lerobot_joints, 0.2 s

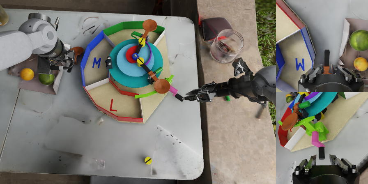R joints -121 -32 54 90 94 -15 -51, 447 -204 49, 5 75 -66, 71 -49 -50, 34. L joints 110 58 -54 -92 21 -34 23, 567 261 71, 26 0 -96, 3 100 0, 22. Camera 122 -27 896, 37 1 -93, 4 -100 0
{"right_j1.pos": -120.9, "right_j2.pos": -31.7, "right_j3.pos": 53.7, "right_j4.pos": 89.9, "right_j5.pos": 94.3, "right_j6.pos": -15.0, "right_j7.pos": -50.7, "right_grip.pos": 39, "left_j1.pos": 110.5, "left_j2.pos": 57.8, "left_j3.pos": -54.4, "left_j4.pos": -92.3, "left_j5.pos": 21.2, "left_j6.pos": -33.6, "left_j7.pos": 23.3, "left_grip.pos": 25}

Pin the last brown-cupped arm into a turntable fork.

{"right_j1.pos": -119.5, "right_j2.pos": -31.5, "right_j3.pos": 52.9, "right_j4.pos": 91.0, "right_j5.pos": 94.7, "right_j6.pos": -15.8, "right_j7.pos": -48.1, "right_grip.pos": 39, "left_j1.pos": 110.5, "left_j2.pos": 57.8, "left_j3.pos": -54.4, "left_j4.pos": -92.3, "left_j5.pos": 21.2, "left_j6.pos": -33.6, "left_j7.pos": 23.3, "left_grip.pos": 24}
